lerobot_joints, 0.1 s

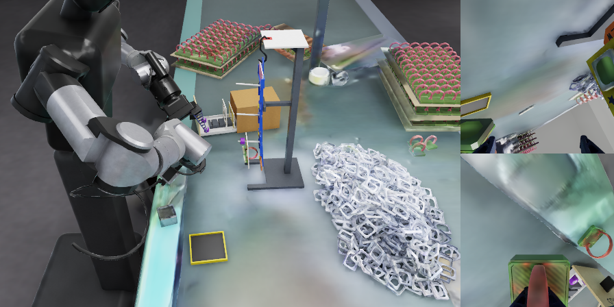R joints -63 -65 81 -115 87 -32 -86, 268 -29 121, -9 59 -80, -73 51 46, 11. L joints 9 50 -31 -137 25 36 -66, 292 70 147, 56 -56 -61, 83 40 39, 60. Camera 384 -1032 962, 1 78 -63, 100 -2 -1
{"right_j1.pos": -62.6, "right_j2.pos": -64.6, "right_j3.pos": 81.2, "right_j4.pos": -115.0, "right_j5.pos": 87.4, "right_j6.pos": -32.4, "right_j7.pos": -85.9, "right_grip.pos": 11, "left_j1.pos": 8.6, "left_j2.pos": 49.7, "left_j3.pos": -30.9, "left_j4.pos": -137.3, "left_j5.pos": 24.8, "left_j6.pos": 36.0, "left_j7.pos": -65.5, "left_grip.pos": 58}

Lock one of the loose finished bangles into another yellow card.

{"right_j1.pos": -63.2, "right_j2.pos": -61.1, "right_j3.pos": 80.3, "right_j4.pos": -112.4, "right_j5.pos": 88.1, "right_j6.pos": -30.4, "right_j7.pos": -79.5, "right_grip.pos": 0, "left_j1.pos": 8.6, "left_j2.pos": 49.7, "left_j3.pos": -30.9, "left_j4.pos": -137.3, "left_j5.pos": 24.8, "left_j6.pos": 36.0, "left_j7.pos": -65.5, "left_grip.pos": 59}
